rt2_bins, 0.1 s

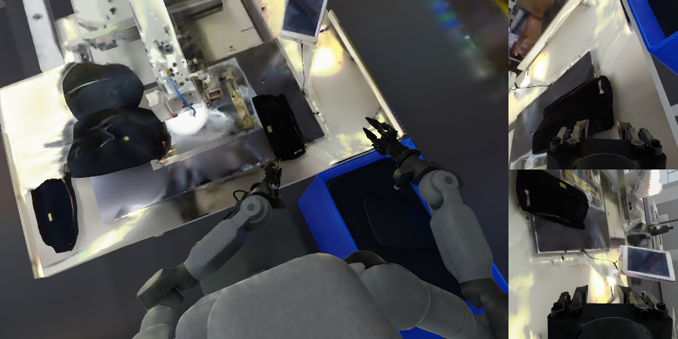R 379 -525 187, 89 12 -45, 46 -12 88, 45. L 387 -226 55, 51 -57 -64, -71 14 -69, 45. Camera 141 -29 1187, 23 -9 -97, -37 -93 0

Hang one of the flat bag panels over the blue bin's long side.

0 128 128 128 128 128 128 127 124 142 137 133 123 128 126
